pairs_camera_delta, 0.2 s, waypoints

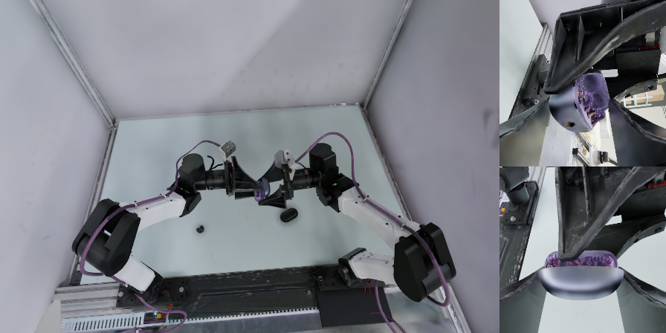R 33 72 828, -98 15 8, -8 -82 56, 64. L 21 63 827, 100 -7 7, 4 -34 -94, 58. Camera 956, -2 -56 -83

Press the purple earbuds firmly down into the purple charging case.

R: position x=+0 y=+0 z=+0 rotation rx=+0.2 ry=+0.1 rz=+0.0 grip=-41 | L: position x=+0 y=+1 z=+0 rotation rx=-0.1 ry=-0.1 rz=+0.0 grip=-43
